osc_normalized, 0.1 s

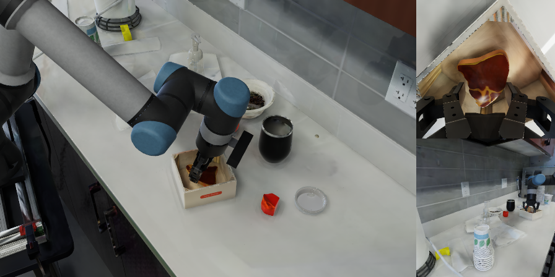R 474 -253 45, -15 24 -96, -75 -65 -4, 52. Camera 157 -977 925, 30 65 -70, 91 -42 0

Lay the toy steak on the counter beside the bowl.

[0.006, 0.032, 0.100, 0.000, 0.000, 0.000, 0.71]
